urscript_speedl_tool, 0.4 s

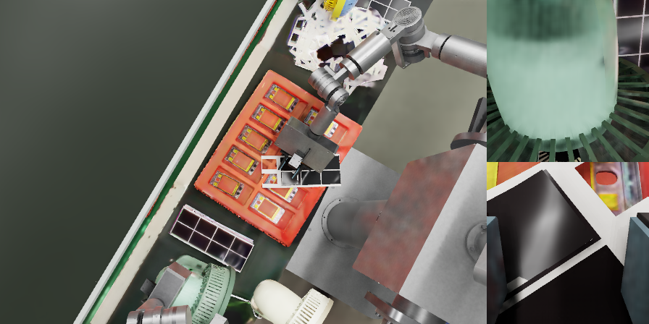R 122 1188 114, -36 76 -54, -84 -1 54, 40. L -174 968 -189, 2 100 1, 52 -2 86, 82. Camera 1268, -1 99 11, 100 1 0

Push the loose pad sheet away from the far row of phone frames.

speedl(in_tool([0.003, -0.060, -0.002, 0.00, 0.00, 0.00]), a=5) # right
rq_move(131) # right
speedl(in_tool([0.000, 0.000, 0.000, 0.00, 0.00, 0.00]), a=5) # left
rq_move(0) # left
